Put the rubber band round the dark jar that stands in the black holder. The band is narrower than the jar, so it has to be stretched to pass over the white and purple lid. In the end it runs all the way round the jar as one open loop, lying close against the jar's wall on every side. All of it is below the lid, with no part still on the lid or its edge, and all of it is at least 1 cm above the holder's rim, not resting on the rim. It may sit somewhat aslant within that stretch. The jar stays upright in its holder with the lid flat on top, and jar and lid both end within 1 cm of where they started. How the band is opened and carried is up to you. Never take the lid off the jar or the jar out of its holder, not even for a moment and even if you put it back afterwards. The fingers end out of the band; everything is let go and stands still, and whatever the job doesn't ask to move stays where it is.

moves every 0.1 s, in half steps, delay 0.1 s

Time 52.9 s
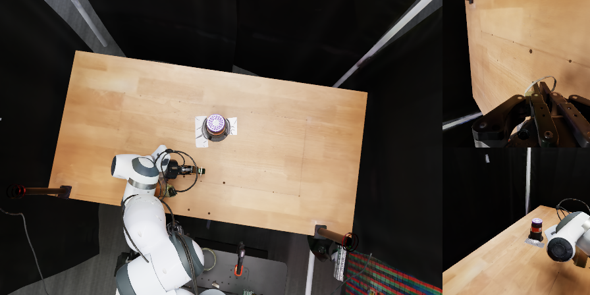C584 R485881264585553497447585501008e462753197

R493406507501500452500
R489398512501498446500
R492398514502496445500
R495402520501496443500
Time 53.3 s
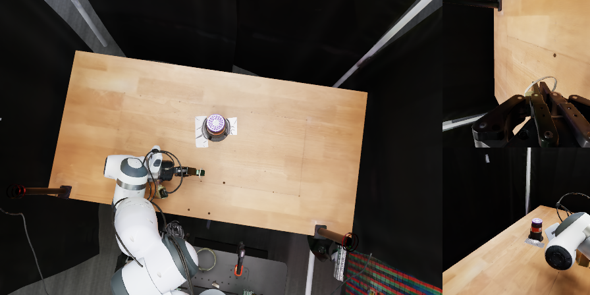C584 R484868262593537496463593500008e459754195

R498406520501496443500
R496406521501498443500
R495434523545506455500
R491460522591510467500
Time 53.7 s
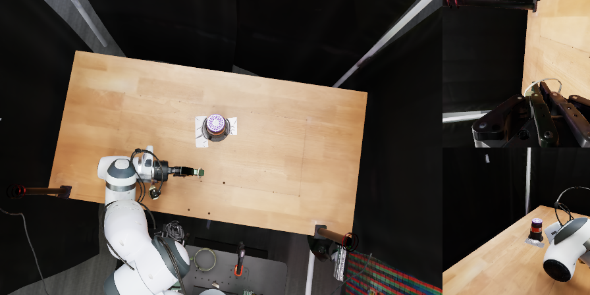C584 R485855262599515496485599503008e454756194

R489480520629512476500
R489486517647512481500
R489490515654512482500
R486494512655512486500
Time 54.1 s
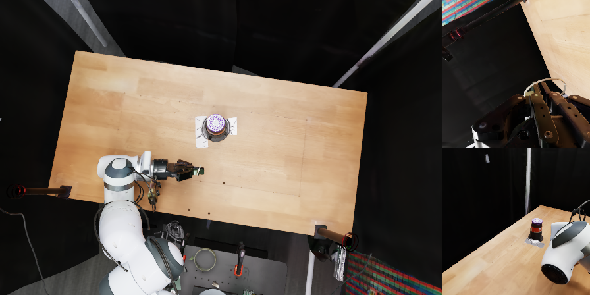C584 R485853264600509497495571570008e450758193

R485498510658514489500
R485502510658512492500
R486504512614508492500
R486504512569504493500
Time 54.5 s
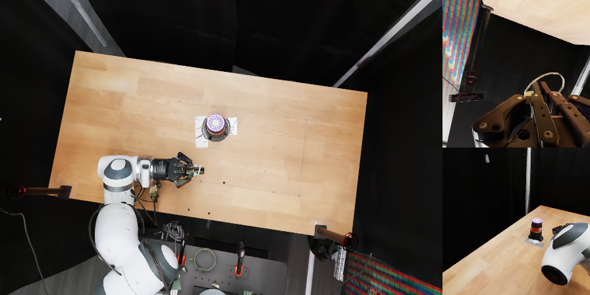C584 R485852264600508497502512599008e448759191

R488506510535502495537
R486506512520500497537
R486504512513500498534
R486504512510500498525
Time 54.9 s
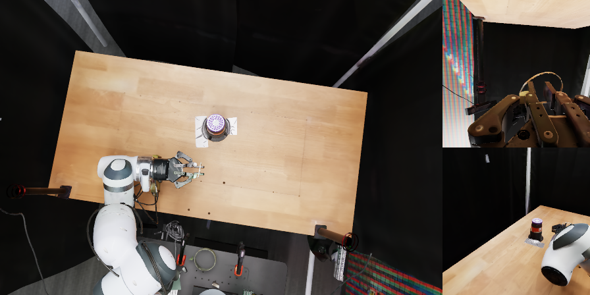C584 R485852264600508497503503600029e446759191

R486504509506500497516
R490504507503500497507
R494504503
hold
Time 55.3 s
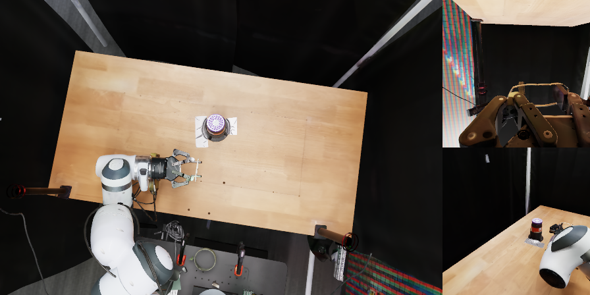C584 R483853265600507498502500600046e445761191

hold
R503494497
R503494497
R501494496
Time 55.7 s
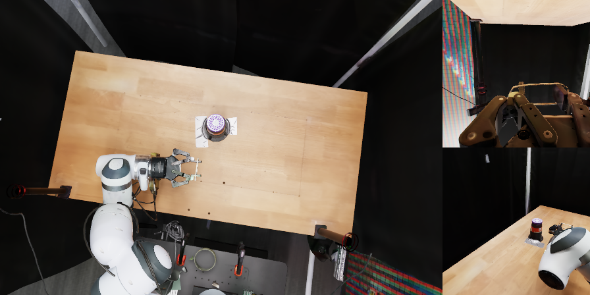C584 R484853265600507498502500600046e445762191

R501494496
R503492511499500510504
R508490527501500520500
R512486549500500535511
R518486566499500548508
R521482574499500557513
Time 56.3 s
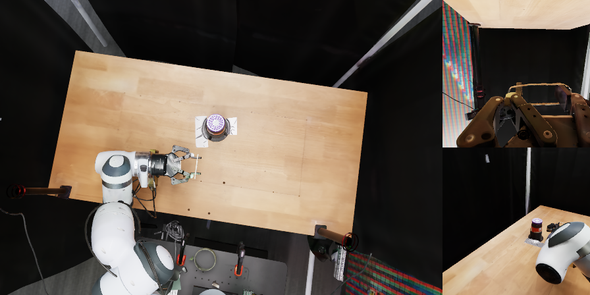C584 R484852271599516498502499600058e448759191

R521480577499500559508
R519482576499498559513
R514484573499498559508
R512488572499496557513
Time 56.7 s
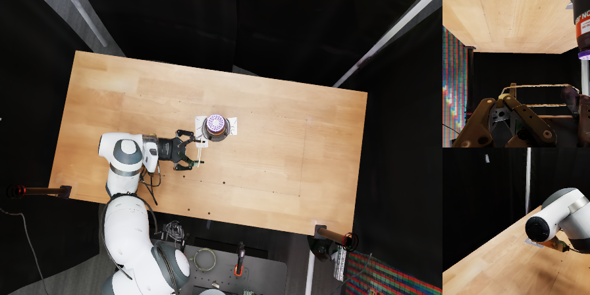C584 R488849283590543497504499600073e457752192

R509490572499496557507
R508496570499496557512
R505500571499494557507
R505518568500494555507
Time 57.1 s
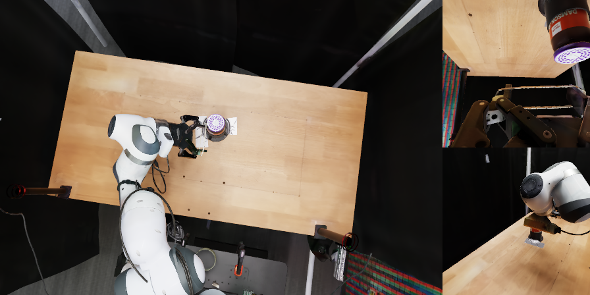C584 R490848293575566497505499600086e466748193

R503530561499494551500
R500532544500494538500
R497534535500494533500
R493536531501496528500
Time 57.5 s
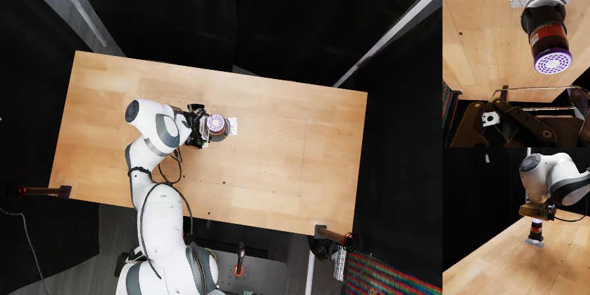C584 R492851301558581498505500600087e473747195

R491536530501496525500
R495532528499496521500
R498530526499494518500
R496526521498494514500
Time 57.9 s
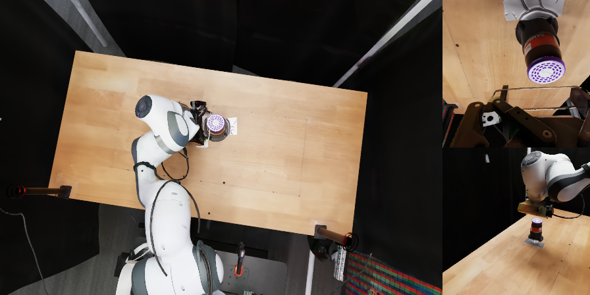C584 R492854304550587498504500600087e475747197

R496526521499496513500
R496526521500496514500
R497528524500496514500
R499526521500496511500
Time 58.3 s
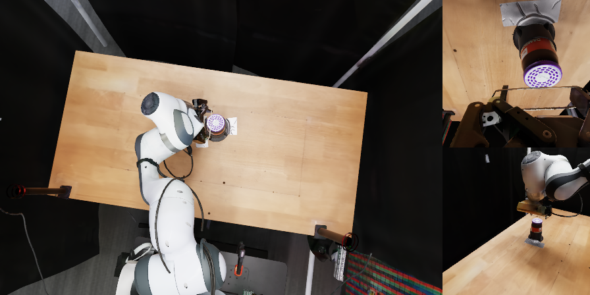C584 R491856305546589498504500600087e476748198

R498520517500496508500
R496518513500496506500
R495514511500496506500
R495514509499496504500
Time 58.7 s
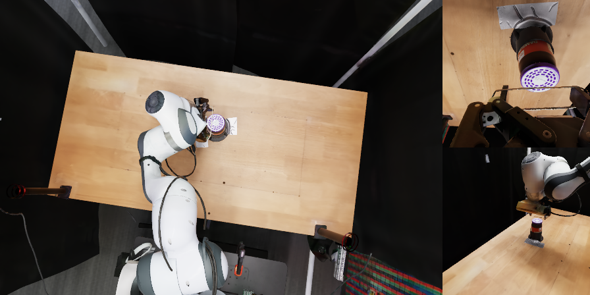C584 R492856306544590498505500600087e477749198

R496514510
R500512508
R500508506
R500504503
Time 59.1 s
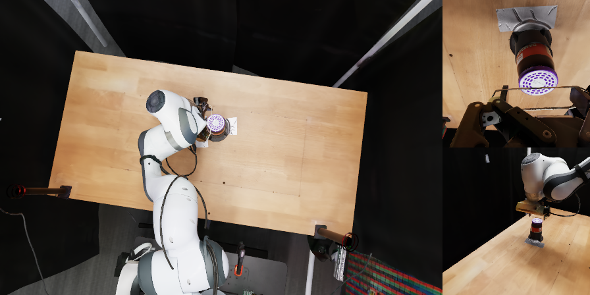C584 R491858307542591498503501600087e478750199

hold
hold
hold
hold
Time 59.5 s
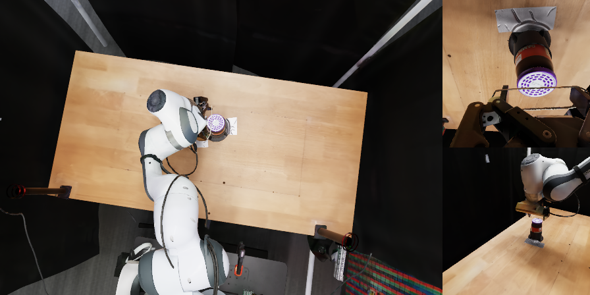C584 R491858308542591498503501600087e478750200

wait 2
R501516499
R500532500
R499554501
R500572503
R502574504
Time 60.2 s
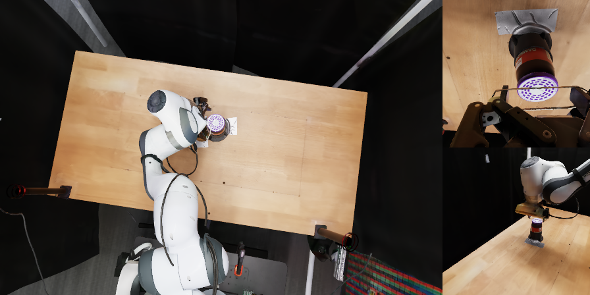C584 R491865308542591498502502600087e477753202

R502570504501502501500
R502558504
R502550504504504504500
R500546503504504504500
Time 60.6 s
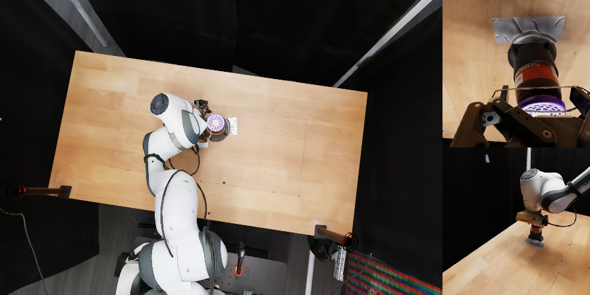C584 R491873308541591498501502600087e477756204

R500546503504504507500
R501542499503504517500
R504536496502504527500
R510526493501502540500
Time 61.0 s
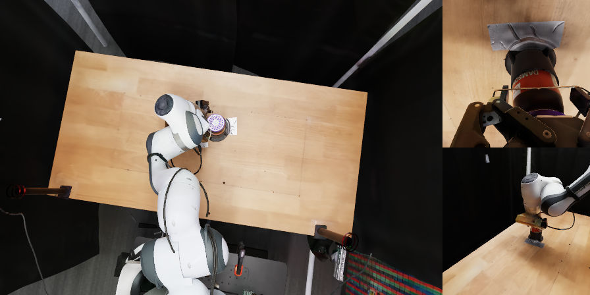C584 R491878309533594499503500600087e481757206

R515518487502500548500
R522512482502498551500
R528508479503498549500
R540510477503498547500
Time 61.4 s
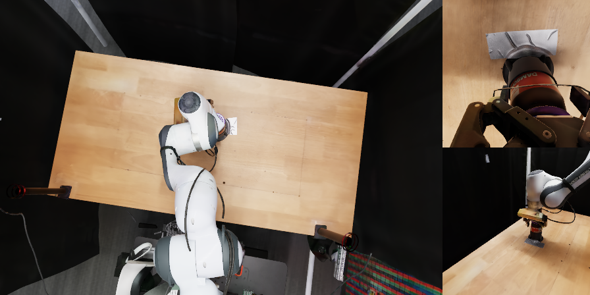C584 R492878310510599499503500600087e489756206

R554512477501500542500
R567516478500500541500
R578518478501500540500
R587522480500500538500
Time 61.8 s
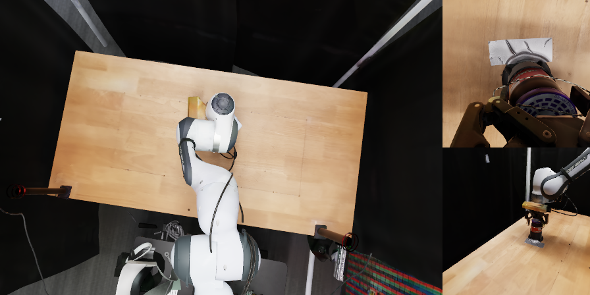C584 R495877310482598502503499600087e501755205

R591526481498500540500
R587524480497500535480
R576516483495500534480
R562508484495498531460
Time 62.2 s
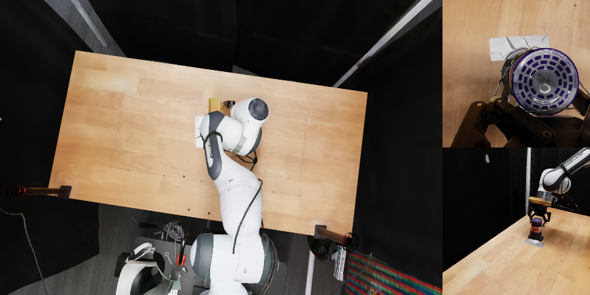C584 R503878309462593503503498600070e512757204

R543500489495498531466
R530492495497498535475
R524490495497498538485
R521492495496498545494
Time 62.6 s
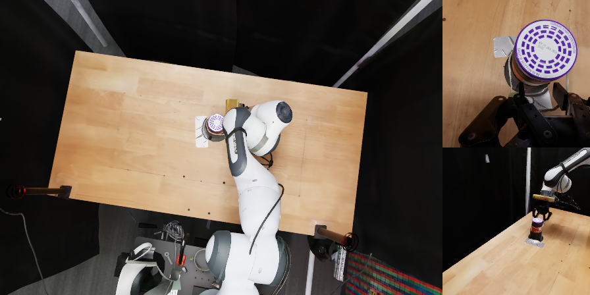C584 R506876308448585503503498600039e520761204

R518496495497498550500
R521498495497498547500
R525498496497500544500
R528500496497500530500
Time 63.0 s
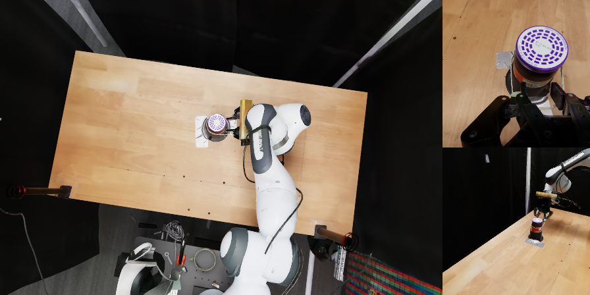C584 R507873308427568504503498600040e528768204

R530500498496500516500
R531500496496498507500
R527498495494498503500
R528498493494498500500
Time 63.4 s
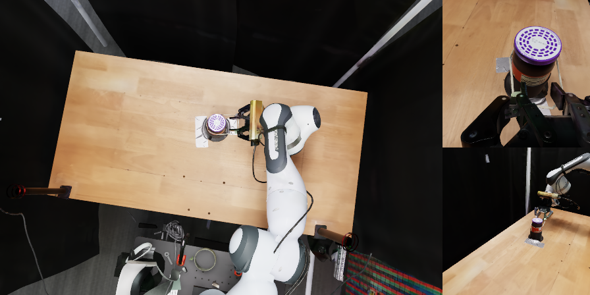C584 R509872309423564504503497600040e532772204

R531502490493500499500
R531506488494500497500
R526508486493500496500
R522510485493500496500
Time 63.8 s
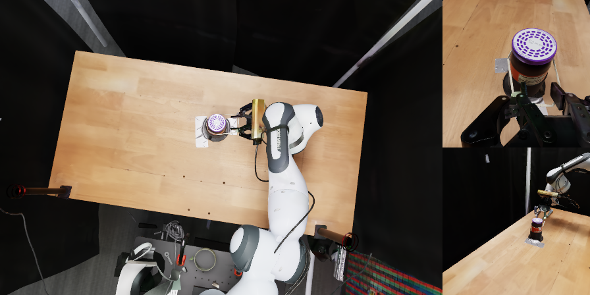C584 R510871309423563504503497600040e532773204

R521510487491500497500
R519510485491500497500
R519510485491500497500
R518512484491498497500
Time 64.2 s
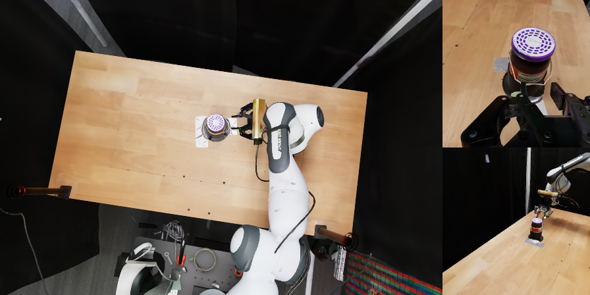C584 R512871310423563505504497600040e532773204

R505512483491498497500
R495510487493496499500
R491506492494498497500
R491502497
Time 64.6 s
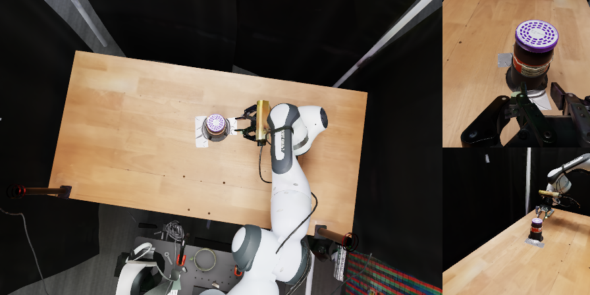C584 R513873307423564503503500600040e533774204

R494500500
R496500502
hold
hold
